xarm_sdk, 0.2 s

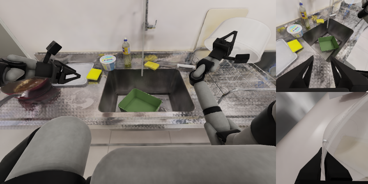R 587 -371 611, 46 -60 65, 39 -52 -76, 5. L 470 332 495, 53 -62 -57, -73 -68 6, 49. Base. Camera 63 56 795, 69 0 -72, -1 -100 -1
right.set_servo_cartesian([587.2, -370.7, 610.9, -49.2, -0.5, -142.6])
right.set_gripper_position(43)
left.set_servo_cartesian([470.0, 332.1, 494.9, 173.6, -54.7, -41.8])
left.set_gripper_position(460)
base.move(0.0, 0.0, 0.0)

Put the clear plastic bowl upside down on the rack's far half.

right.set_servo_cartesian([587.2, -370.7, 610.8, -49.2, -0.5, -142.6])
right.set_gripper_position(0)
left.set_servo_cartesian([470.0, 332.1, 494.8, 173.7, -54.7, -41.8])
left.set_gripper_position(472)
base.move(9.3, -0.5, 0.0)
